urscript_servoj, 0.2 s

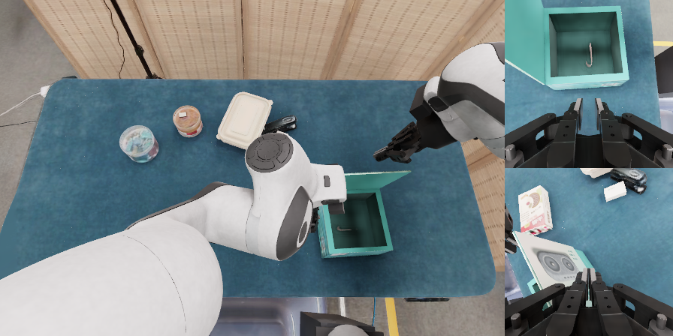R joints -9 -4 -6 -133 28 114 -134, 452 -275 233, -7 47 -88, 84 -44 -31, 1. L joints -24 -5 -24 -148 -42 153 29, 318 -126 177, -1 -38 -93, -100 -6 4, 16. Camera 148 10 847, 37 2 -93, 8 -100 1
servoj([-0.1552, -0.0688, -0.1084, -2.3245, 0.4898, 1.9879, -2.3351]) # right
rq_move(251) # right
servoj([-0.4205, -0.0936, -0.4143, -2.5809, -0.7256, 2.6784, 0.5004]) # left
rq_move(207) # left

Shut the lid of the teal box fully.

servoj([-0.1607, -0.1955, -0.1159, -2.4653, 0.4749, 2.0185, -2.3470]) # right
rq_move(255) # right
servoj([-0.3607, -0.1134, -0.3249, -2.5647, -0.7350, 2.5339, 0.6476]) # left
rq_move(217) # left
